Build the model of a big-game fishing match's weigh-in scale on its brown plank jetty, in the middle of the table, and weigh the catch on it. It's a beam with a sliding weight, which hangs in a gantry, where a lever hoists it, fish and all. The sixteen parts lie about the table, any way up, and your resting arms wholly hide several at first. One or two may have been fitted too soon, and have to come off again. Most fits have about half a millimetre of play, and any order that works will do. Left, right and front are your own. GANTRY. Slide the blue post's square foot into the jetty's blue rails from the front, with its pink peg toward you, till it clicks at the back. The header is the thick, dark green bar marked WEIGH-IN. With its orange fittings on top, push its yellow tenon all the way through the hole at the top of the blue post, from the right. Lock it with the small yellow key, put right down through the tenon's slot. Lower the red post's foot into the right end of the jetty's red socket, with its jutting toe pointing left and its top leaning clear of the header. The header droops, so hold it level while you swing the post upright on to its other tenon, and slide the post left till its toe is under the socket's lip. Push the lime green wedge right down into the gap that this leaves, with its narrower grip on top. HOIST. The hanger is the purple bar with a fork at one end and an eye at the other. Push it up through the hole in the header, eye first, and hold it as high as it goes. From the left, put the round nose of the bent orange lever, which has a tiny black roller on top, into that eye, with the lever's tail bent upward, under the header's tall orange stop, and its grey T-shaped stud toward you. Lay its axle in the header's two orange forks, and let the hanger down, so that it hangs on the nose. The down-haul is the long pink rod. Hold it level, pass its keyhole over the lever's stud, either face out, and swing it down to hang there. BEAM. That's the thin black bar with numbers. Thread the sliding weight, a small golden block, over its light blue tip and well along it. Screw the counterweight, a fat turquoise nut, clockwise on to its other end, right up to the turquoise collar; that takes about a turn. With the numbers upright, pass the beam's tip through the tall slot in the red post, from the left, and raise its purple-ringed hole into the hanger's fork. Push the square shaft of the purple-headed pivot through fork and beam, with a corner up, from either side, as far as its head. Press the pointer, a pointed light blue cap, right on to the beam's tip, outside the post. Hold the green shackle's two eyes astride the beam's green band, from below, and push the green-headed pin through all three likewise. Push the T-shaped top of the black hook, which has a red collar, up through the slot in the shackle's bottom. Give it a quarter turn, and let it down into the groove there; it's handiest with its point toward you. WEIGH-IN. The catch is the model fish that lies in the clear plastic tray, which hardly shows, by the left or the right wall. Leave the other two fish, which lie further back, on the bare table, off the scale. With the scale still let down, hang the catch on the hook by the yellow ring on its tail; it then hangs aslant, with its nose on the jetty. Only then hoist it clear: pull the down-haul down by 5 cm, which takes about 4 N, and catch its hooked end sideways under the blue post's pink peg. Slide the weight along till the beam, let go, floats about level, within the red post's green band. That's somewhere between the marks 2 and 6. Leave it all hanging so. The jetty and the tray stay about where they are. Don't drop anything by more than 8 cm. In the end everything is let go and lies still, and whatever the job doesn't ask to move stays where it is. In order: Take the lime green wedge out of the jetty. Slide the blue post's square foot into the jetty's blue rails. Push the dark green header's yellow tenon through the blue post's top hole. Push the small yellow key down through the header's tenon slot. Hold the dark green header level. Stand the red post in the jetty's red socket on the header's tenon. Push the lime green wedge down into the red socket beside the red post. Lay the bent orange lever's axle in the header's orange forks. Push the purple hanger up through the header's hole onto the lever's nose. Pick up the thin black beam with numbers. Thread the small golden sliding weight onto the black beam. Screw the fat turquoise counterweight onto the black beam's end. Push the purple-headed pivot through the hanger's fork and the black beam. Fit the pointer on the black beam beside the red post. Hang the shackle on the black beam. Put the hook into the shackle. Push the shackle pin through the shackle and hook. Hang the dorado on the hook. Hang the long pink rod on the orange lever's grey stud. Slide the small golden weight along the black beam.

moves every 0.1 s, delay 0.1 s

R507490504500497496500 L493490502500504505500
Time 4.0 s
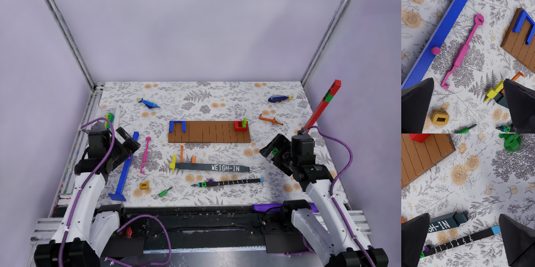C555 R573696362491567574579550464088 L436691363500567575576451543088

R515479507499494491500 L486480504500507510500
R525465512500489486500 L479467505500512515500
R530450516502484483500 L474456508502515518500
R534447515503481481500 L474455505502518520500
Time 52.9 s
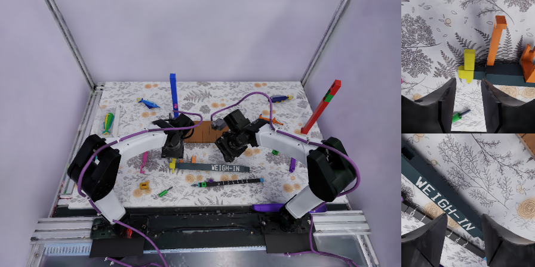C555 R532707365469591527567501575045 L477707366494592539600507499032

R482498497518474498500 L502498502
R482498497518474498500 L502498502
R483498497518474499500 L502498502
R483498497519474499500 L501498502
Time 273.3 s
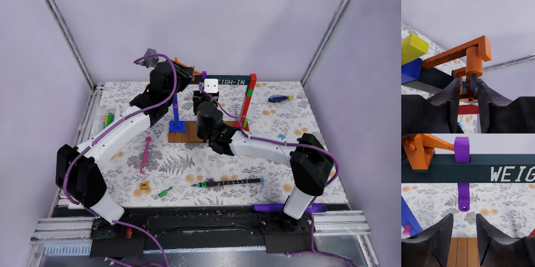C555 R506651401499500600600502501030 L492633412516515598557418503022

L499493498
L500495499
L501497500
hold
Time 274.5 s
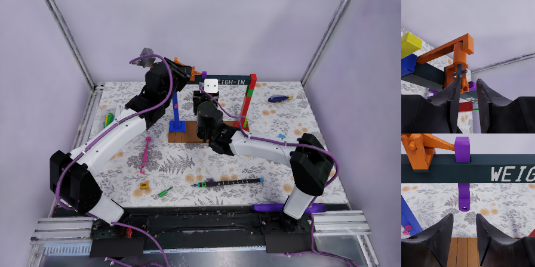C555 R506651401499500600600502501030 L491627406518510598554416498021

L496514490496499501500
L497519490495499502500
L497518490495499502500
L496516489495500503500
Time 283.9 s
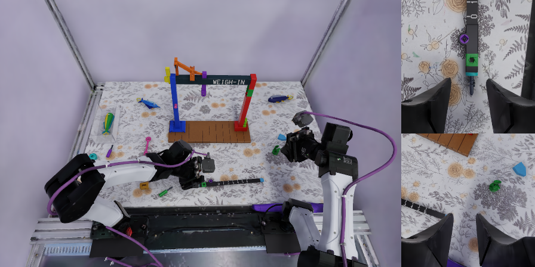C555 R579672359466559573591501542030 L502712342570571509511502401046

L497504495
L499502496
L500500496
L500500497
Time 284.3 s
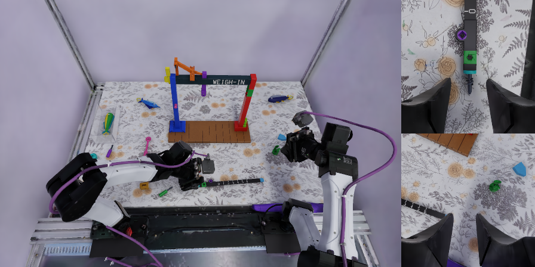C555 R579672359466559573591501542030 L501713341569571509511502401046

L500500498
hold
hold
hold
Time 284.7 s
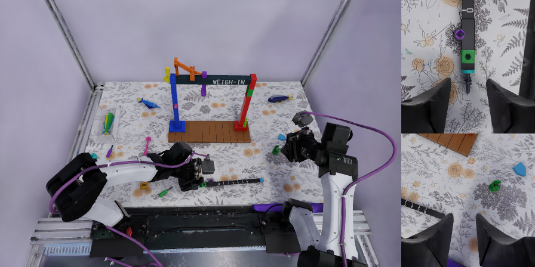C555 R579672359466559573591501542030 L501713340569572507510500401046

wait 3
L505504501
L510508501
L510507502
L513505505
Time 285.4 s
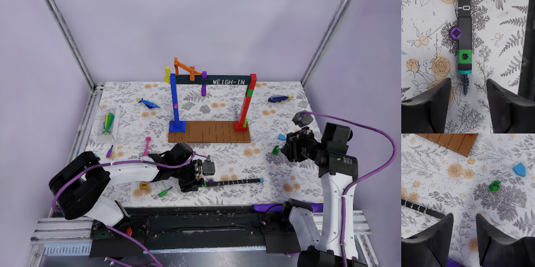C555 R579672359466559573591501542030 L502716339568574504508498400046

L515501508503498497500
L516501510503497496500
L514499510503497497500
L514497511503496496500
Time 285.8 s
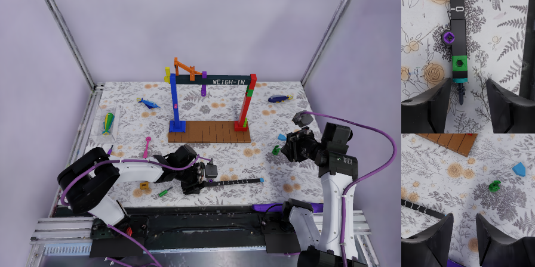C555 R579672359466559573591501542030 L504719338568574503507497400046

L514496511504496496500
L515497512504496497500
L515499511504496497500
L513499512503496498500
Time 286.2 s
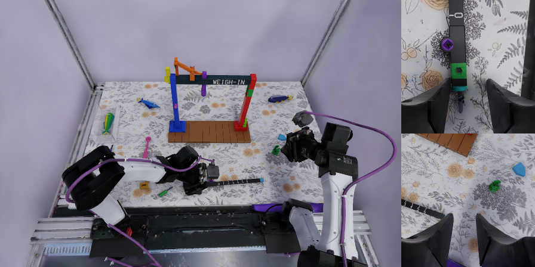C555 R579672359466559573591501542030 L506720339569572503507498400046

L510499511503496498500
L506498510502496499500
L504498509502496500500
L503499508502496500500
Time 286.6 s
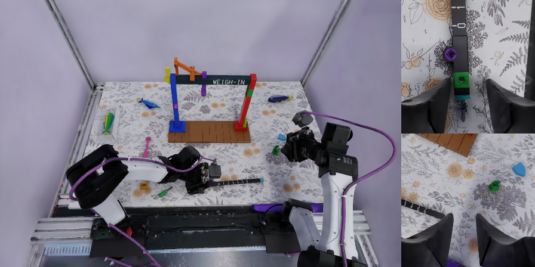C555 R579672359466559573591501542030 L508720339570571503507498400046

L503499508502496500500
L503499508502496500500
L502499507502497500500
L501499505
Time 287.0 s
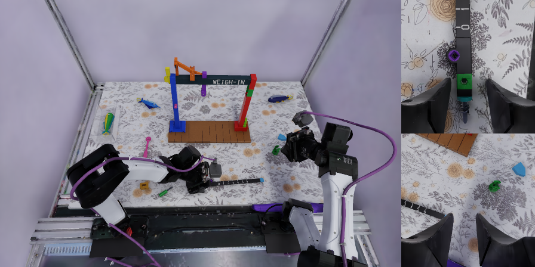C555 R579672359466559573591501542030 L509720341570571506509499400046

L501498503
L501498501
hold
L501498500
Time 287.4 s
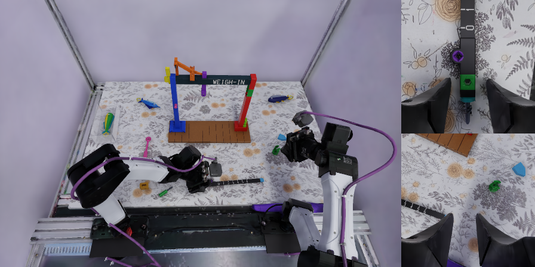C555 R579672359466559573591501542030 L508720341569572507510500401046

hold
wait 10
L501499500500500500460
L501499500500500500460
L501499500500500500467
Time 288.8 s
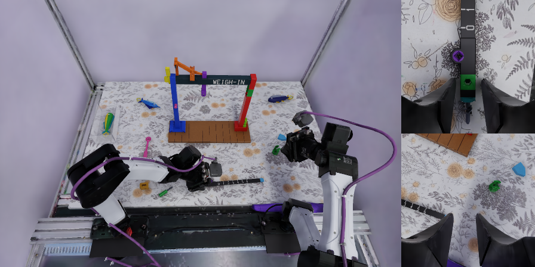C555 R579672359466559573591501542030 L509720341569572507510500401018

L500499501500500500483
L500499501500500500483
L500499501500500500483
hold
hold
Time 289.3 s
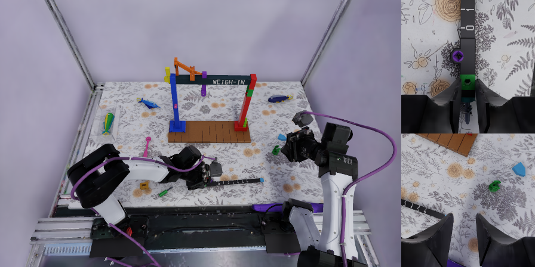C555 R579672359466559573591501542030 L509720341569572507510500401018

hold
hold
R494500504498506504514 L501485502501500500490
R488500509496511509514 L502470504502499499490
R483500512495516512510 L506462516509497499490
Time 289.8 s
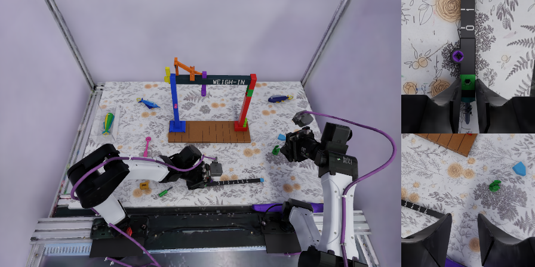C555 R577672359466560573592504540044 L509718341569573507510499401018

R485500514494520514500 L509460527515495498490
R491502513494519512500 L507472528515494499490
R493502514494520513500 L506479532517493500490
R492502514494521513500 L505480535519492500490
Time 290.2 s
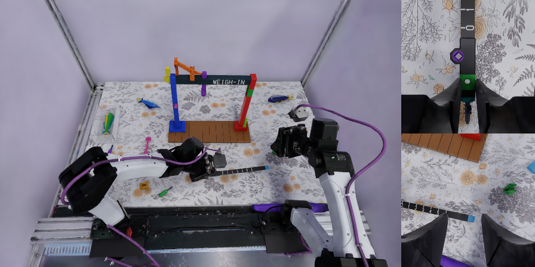C555 R571672362469560573595517527044 L512708348570569518515511402018

R492501512495517511500 L507479533518493500490
R490500513496518512500 L511474538521493498490
R491499514496520512500 L513471542523492497490
R492497513497517510500 L512475538521493497490
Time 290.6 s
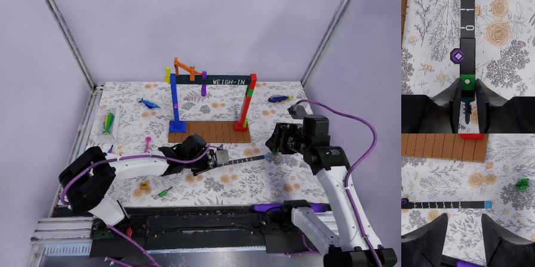C555 R567673365472562573595529512044 L513703356567567533520526406018

R491496514497518511500 L514473542522492497490
R491494515497520512500 L515471544523492497490
R491492514499517511500 L514474540521493497490
R490491515499518511500 L515471542523492496490
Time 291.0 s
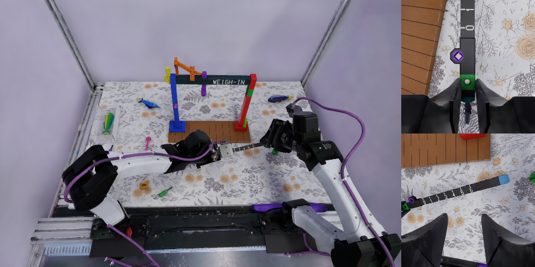C555 R563675368476566571592539495044 L515697365565560546525541412018

R490491515499519512500 L515468544524492496490
R491490514499516510500 L514471540522492496490
R489491515498518512500 L515467542523492495490
R488492516497520513500 L514465542524491494490
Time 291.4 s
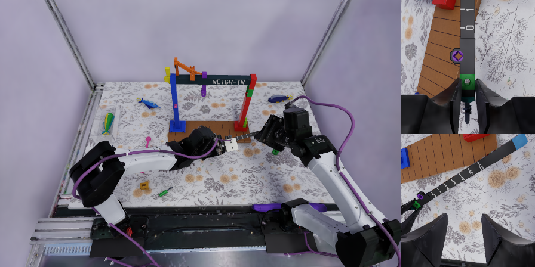C555 R559674371479567571586547481044 L518693374562552559529554421018

R484492518497522515500 L511470535520493495490
R483493519496524516500 L508476525515494495490
R485492519496525516500 L505481516510496495490
R485491519496526517500 L504484512508497495490
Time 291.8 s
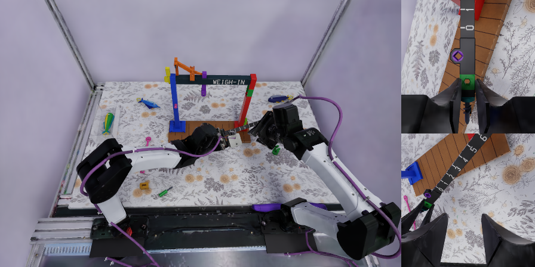C555 R552674375483570569574556462044 L520689380560545566531563429018

R485492519496526517500 L504486510506497496490
R485493517495526517500 L504487509506497496490
R485496517495525516500 L504489508505497496490
R487497515495523514500 L503492507504498497490
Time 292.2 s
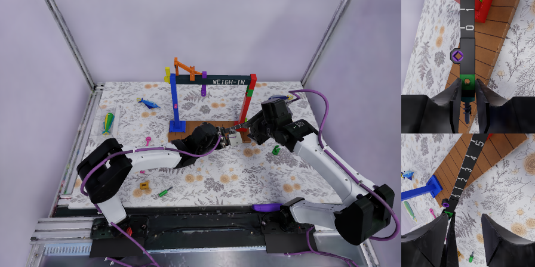C555 R546673380485572568554564445044 L521687382560541569534565432018

R492498511495519511500 L502495504502499498490
R498502509497514507500 L501497501
R502504507498510503500
R504506506499506500500
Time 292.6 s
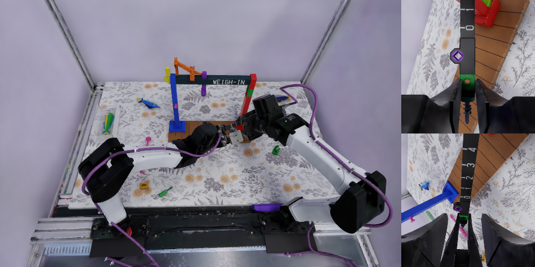C555 R542674383487573567538566435044 L521685383560538570536566434018

R503507507499505499500
R503506508500504499500
R503505509501504499500
R503504508502503499500
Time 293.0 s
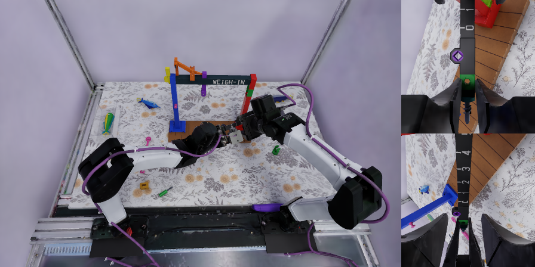C555 R542676385488575565536565433044 L521685383560538570536566434018

R504502506502503499500
R505502504501502498500
R506503502500502498500
R506504501500502497500
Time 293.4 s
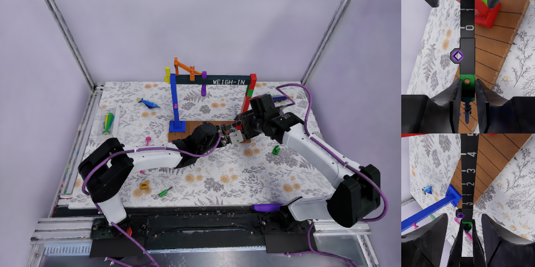C555 R541676386488574566536566434044 L521685383560538570536566434018

R505503501
R505503501
R504503500
R503503500
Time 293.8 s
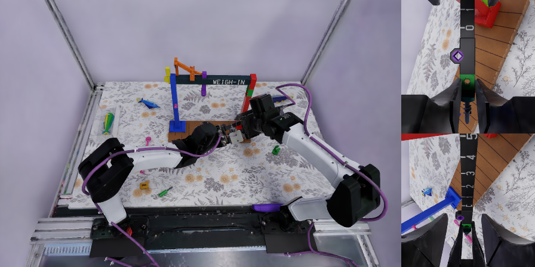C555 R542676386490573567536566434044 L521685383560538570536566434018

R502503499
R501503499
R500503499
R500503499
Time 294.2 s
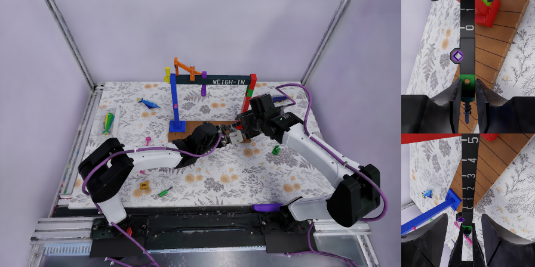C555 R542676386491573567536566434044 L521686383559539570535566434018

R500503499
R500503499
R500502499
hold
hold
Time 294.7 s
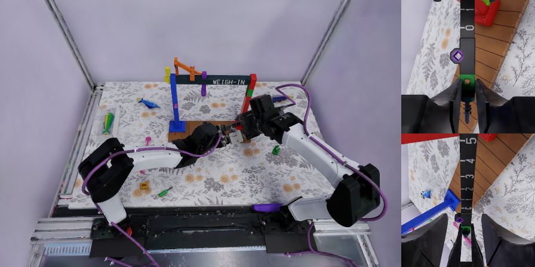C555 R542677386491574567536565433044 L521686383559539570535566434018

hold
R500505504
R499510508
R499510508
R499509510501499501500
R499506510
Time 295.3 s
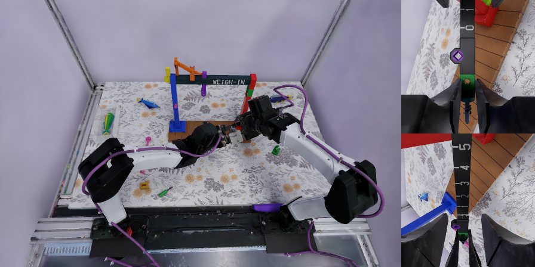C555 R543680388492575566536564432044 L521686383559539570535566434018

R498505510502499502500
R497504507501498502500
R495503506501497502500
R496503506501497502500
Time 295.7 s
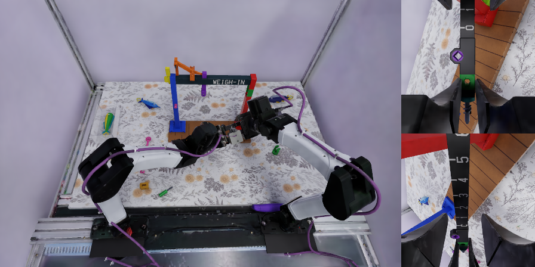C555 R543683390492574567534565432044 L521686383559539570535566434018

R496504506501497502500
R496505506500497502500
R496504505500497502500
R496501504
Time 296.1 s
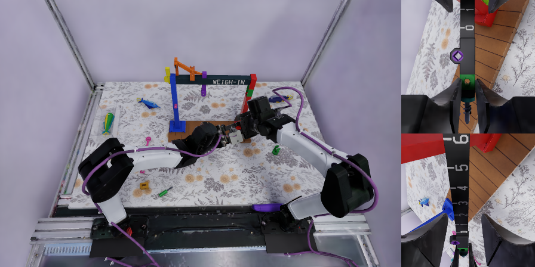C555 R543685392492574567534565432044 L521686383559539570535566434018

R496499502
R496498501
R497499500
R497499500
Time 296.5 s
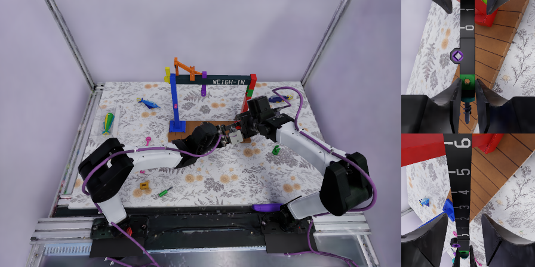C555 R543685393491574567534565432044 L521686383559539570535566434018

R498499500
R498499499
hold
R499500500500500500460
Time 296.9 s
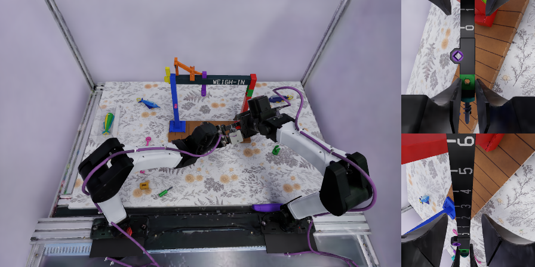C555 R542685393489574567535566433044 L521686383559539570535566434018

R500500500500500500460
R500500500500501500470
R500500500500500499486
R500500500500501499486
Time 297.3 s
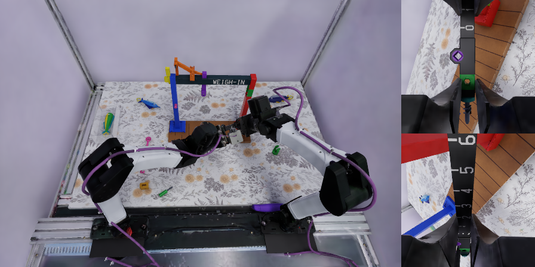C555 R542684393489574567535566433016 L521686383559539570535566434018

R501500500500501499485
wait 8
L500499500500500500514
L500500501500500500514
L500500500500500500513
R498497500 L500502500
R497496500 L500504500
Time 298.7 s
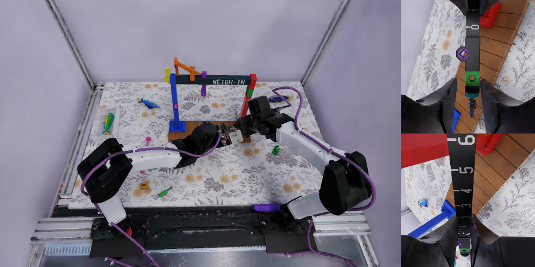C555 R543686393492574566535564432016 L521685383560538570536566434031

R496496500 L500504500
R496496500501498502490 L500504500
R496496500 L500504500
R496496500 L500504500
R496496500 L500504500
R496496500 L500504500
R497496500 L500504500
R498496500 L500503500
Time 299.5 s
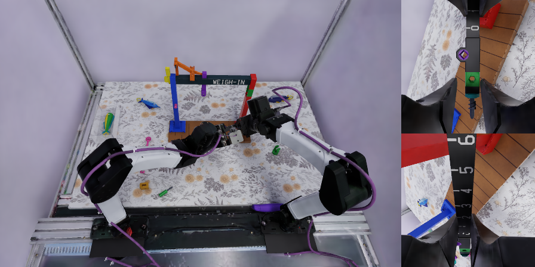C555 R543686393491575566535564432016 L521685383560538570536566434031

R498496501 L500503500
R499496501 L500503500
R500497501 L500503500
R500497501 L500503500
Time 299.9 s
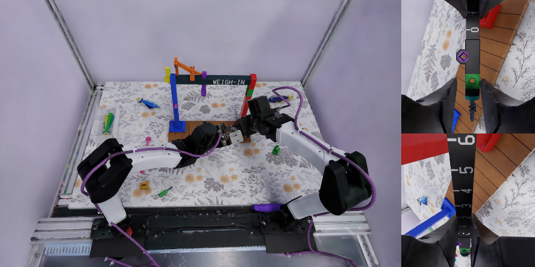C555 R542685393490575566535565432016 L521685383560538570536566434031

R500497501 L500503500
R500497502 L500503500
R500498502 L500503500
R500499502 L500503500
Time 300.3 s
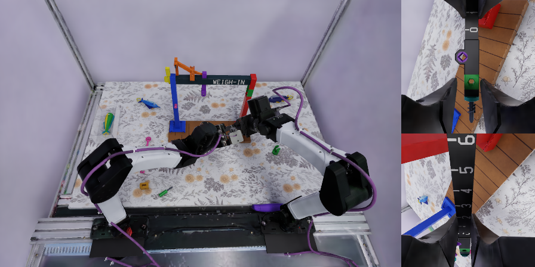C555 R542685393490574566535565433016 L521685383560538570535566434031

L500503500
L500502500
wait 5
L490496490
L481490480
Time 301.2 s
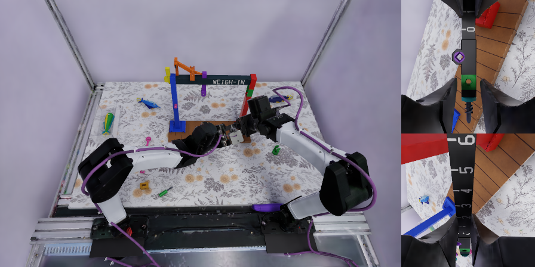C555 R542685393489574567535566433016 L521685383560539570535566433031

L480489479
L470492475496499504519
L464498475493498508519
L463508477491497510514
